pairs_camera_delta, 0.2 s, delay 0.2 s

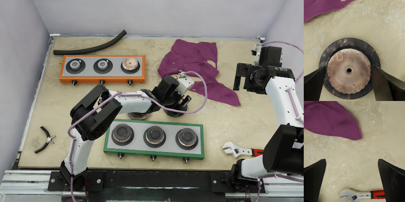R 378 -50 951, 7 -5 100, 99 15 -6, 87. L 108 3 1058, 57 -9 81, 63 68 -37, 72. Camera 962, 1 -49 -87

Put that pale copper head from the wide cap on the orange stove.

R: position x=+0 y=-1 z=+0 rotation rx=+0.1 ry=+0.0 rz=+0.0 grip=+1 | L: position x=+2 y=-81 z=-24 rotation rx=+1.1 ry=-0.6 rz=-4.3 grip=-16
